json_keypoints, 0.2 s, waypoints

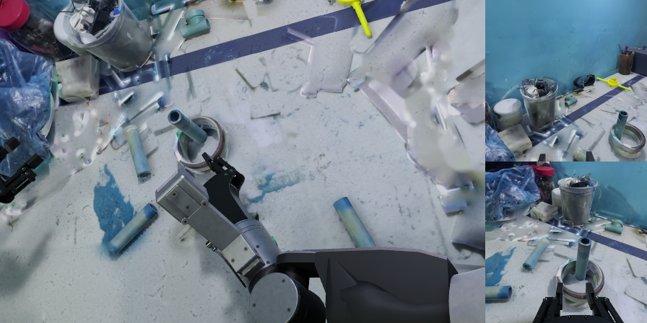R 331 10 87, 80 49 -34, 53 -85 0, 29. L 386 270 164, 72 -61 -33, -64 -77 2, 55. Camera 126 -244 685, 31 28 -91, -10 -94 -33
{"right": {"points": [235.5, -49.5, 128.7, 318.3, 30.9, 87.5, 344.3, -11.1, 87.4]}, "left": {"points": [299.4, 343.0, 203.9, 362.6, 241.6, 165.0, 410.1, 299.0, 163.9]}}

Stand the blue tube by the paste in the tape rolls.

{"right": {"points": [243.1, -50.9, 148.8, 313.1, 32.7, 93.2, 342.3, -5.7, 93.1]}, "left": {"points": [289.5, 376.5, 209.6, 339.0, 270.2, 167.1, 389.5, 315.6, 166.5]}}
